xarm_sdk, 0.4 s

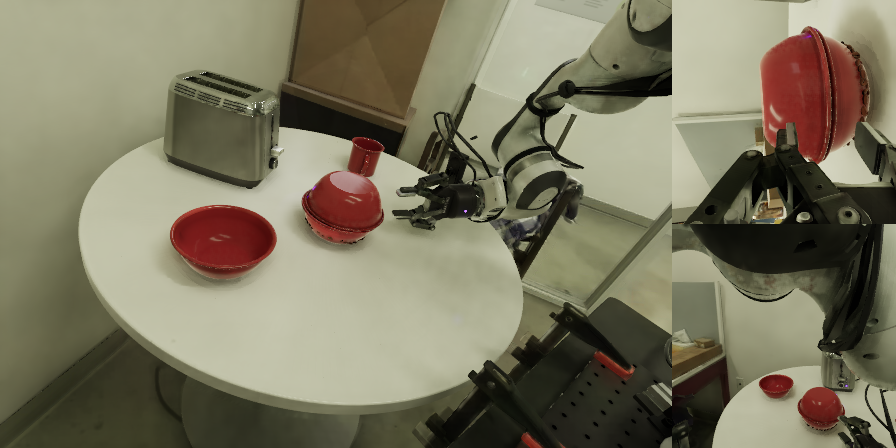R 557 -151 78, 43 89 -15, -7 -13 -99, 48. Camera 170 419 433, 58 -60 -55, -59 -78 23
arm.set_servo_cartesian([557.4, -150.7, 78.1, -98.5, 0.6, -25.8])
arm.set_gripper_position(469)

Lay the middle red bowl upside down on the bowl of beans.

arm.set_servo_cartesian([540.0, -182.7, 152.8, -107.8, 0.6, -25.6])
arm.set_gripper_position(848)
